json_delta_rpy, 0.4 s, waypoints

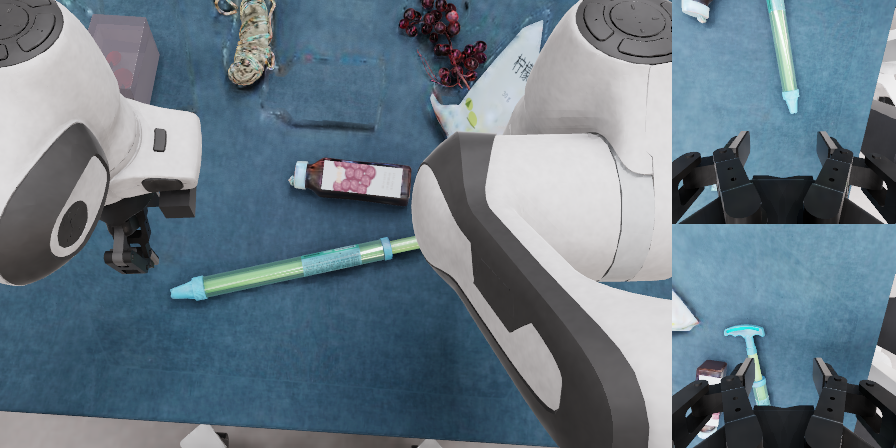R 359 -220 206, -2 -1 -100, -99 -13 2, 52. L 333 163 204, -1 1 -100, -99 -11 1, 60. Camera 101 -56 843, 37 3 -93, 7 -100 0

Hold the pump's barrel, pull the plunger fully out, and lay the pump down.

{"right": {"position": {"x": 48.5, "y": 35.5, "z": -116.4}, "rotation": {"roll": 0.6, "pitch": -0.8, "yaw": 7.9}}, "left": {"position": {"x": 16.3, "y": -106.9, "z": -115.3}, "rotation": {"roll": -0.2, "pitch": -0.6, "yaw": 8.3}, "grip": 0.71}}
